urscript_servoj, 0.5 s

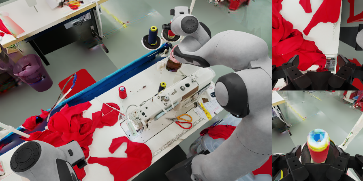R joints -12 14 -14 -114 -40 173 3, 686 -549 331, 61 -42 -68, -56 -83 1, 70. L joints 1 -40 0 -154 0 113 45, 324 265 297, -3 1 -100, -100 0 3, 85. Camera 143 91 1037, 40 -28 -88, -57 -82 0
servoj([-0.2114, 0.2454, -0.2424, -1.9923, -0.6922, 3.0206, 0.0442]) # right
rq_move(44) # right
servoj([0.0180, -0.7008, -0.0068, -2.6962, 0.0064, 1.9641, 0.7872]) # left
rq_move(0) # left

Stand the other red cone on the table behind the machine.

servoj([-0.2211, 0.2643, -0.2422, -1.9707, -0.6829, 3.0333, 0.0462]) # right
rq_move(45) # right
